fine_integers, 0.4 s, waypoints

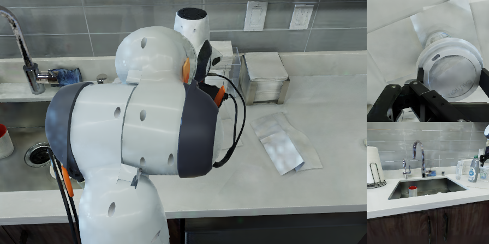R 514 -283 132, 9 -5 -99, 44 90 0, 73. Camera -201 -6 862, 66 -23 -72, -33 -94 0
51390,-28275,13185,6848,29632,-390,7274

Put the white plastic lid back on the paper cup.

51800,-28268,12774,6909,29862,-229,5973
